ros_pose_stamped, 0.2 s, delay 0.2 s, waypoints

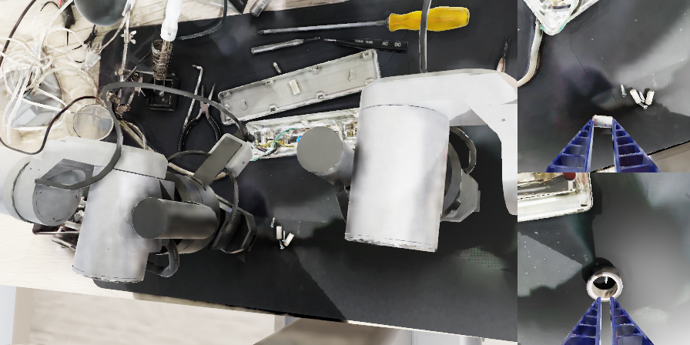R 207 -172 51, 0 0 -100, -5 -100 0, 11. L 175 86 55, 0 0 -100, -43 -90 0, 22. Camera 179 -209 696, 10 38 -92, 3 -92 -38
right_pose: {position: {x: 0.2069, y: -0.1722, z: 0.0514}, orientation: {x: 1.000, y: -0.024, z: 0.002, w: 0.001}}
right_gripper: {position: 0.0113}
left_pose: {position: {x: 0.1749, y: 0.0859, z: 0.0548}, orientation: {x: 0.975, y: -0.221, z: 0.001, w: 0.001}}
left_gripper: {position: 0.0215}

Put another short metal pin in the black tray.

right_pose: {position: {x: 0.2066, y: -0.1725, z: 0.0513}, orientation: {x: 1.000, y: -0.024, z: 0.000, w: 0.000}}
right_gripper: {position: 0.0103}
left_pose: {position: {x: 0.1704, y: 0.1476, z: 0.0602}, orientation: {x: 0.986, y: -0.166, z: 0.001, w: 0.003}}
left_gripper: {position: 0.0147}
